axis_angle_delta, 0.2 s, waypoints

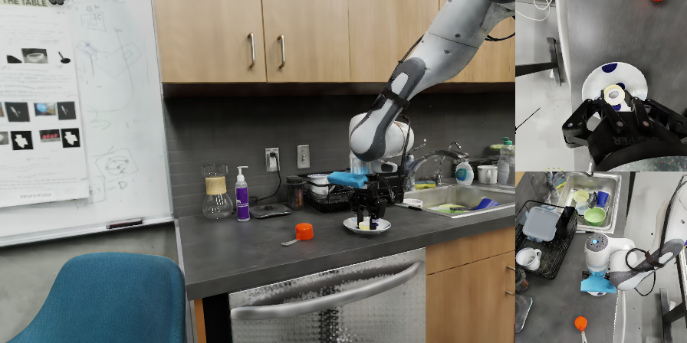R 543 23 20, 1 0 -100, 100 3 1, 45. Camera -111 626 305, 93 -35 -11, -36 -93 -7

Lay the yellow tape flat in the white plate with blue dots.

position: 0.0 0.1 -0.2; rotation: -0.25 0.97 0.07 0.3; gripper: 0.5
